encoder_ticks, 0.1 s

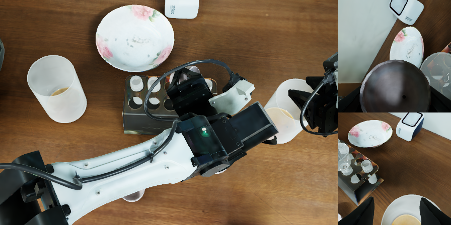R joints -31 73 55 -40 -54 -49, 319 -273 229, 67 55 -49, 62 -79 -4, 44. L joints -64 107 84 -38 -62 9, 330 -55 216, 88 20 -42, -29 -46 -84, 56. Camera 4 3 856, 38 -4 -92, 1 -100 4
1696,2874,2669,1592,1429,1491,44,1324,3270,3009,1614,1341,2150,56

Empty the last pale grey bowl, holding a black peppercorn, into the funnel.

1696,2874,2669,1592,1429,1491,45,1336,3330,3050,1612,1236,2385,51
